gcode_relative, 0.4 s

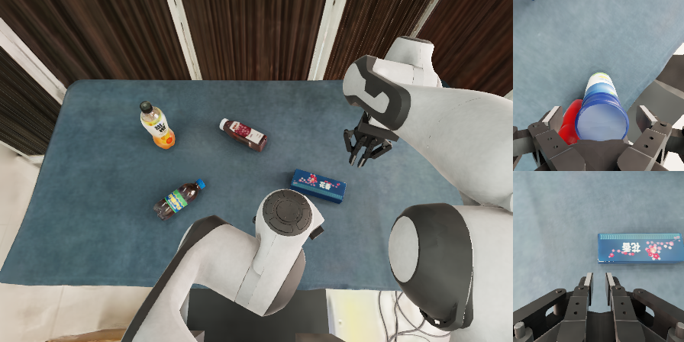R 563 -310 121, -42 14 -90, 31 95 0, 16. L 317 -67 149, 0 0 -100, -81 -58 0, 85. Camera 213 -26 863, 39 0 -92, 1 -100 0

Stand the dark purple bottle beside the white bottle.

T1 G91 G1 X0.0 Y0.0 Z0.0 A0.0 B0.0 C0.0 S16.0
T2 G91 G1 X0.5 Y-0.2 Z13.6 A0.0 B0.0 C0.0 S84.8
